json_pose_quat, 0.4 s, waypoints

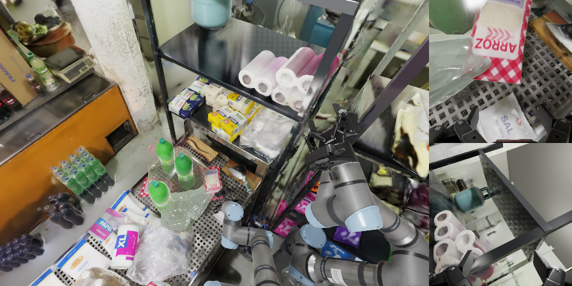R 239 -281 866, 72 -66 19, -41 -19 89, 88. L 449 -123 103, 38 -26 -89, -48 -88 5, 87. Camera 178 274 1341, 38 -45 -81, -76 -65 0
{"right": {"position": [0.239, -0.281, 0.866], "rotation": [0.626, 0.622, 0.126, 0.454], "gripper": 0.088}, "left": {"position": [0.449, -0.123, 0.103], "rotation": [0.085, 0.942, -0.233, 0.224], "gripper": 0.087}}

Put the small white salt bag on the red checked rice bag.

{"right": {"gripper": 0.087}, "left": {"position": [0.440, -0.111, 0.074], "rotation": [0.071, 0.846, -0.507, 0.148]}}
